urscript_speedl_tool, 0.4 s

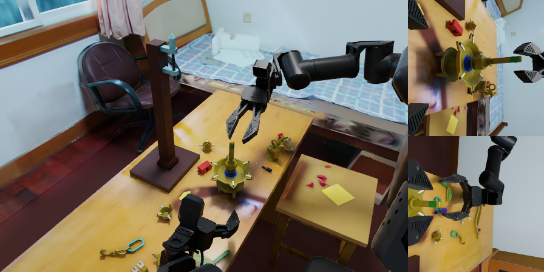R 102 555 717, -43 41 -80, -88 0 47, 41. L 38 683 560, 37 35 86, 91 4 -41, 105. Camera 760, 0 61 79, 100 0 0

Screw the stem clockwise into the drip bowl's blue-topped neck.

speedl(in_tool([0.000, 0.000, 0.000, 0.00, 0.00, 0.00]), a=5) # right
rq_move(159) # right
speedl(in_tool([0.015, -0.011, 0.115, -0.10, 0.01, -0.02]), a=5) # left
rq_move(7) # left
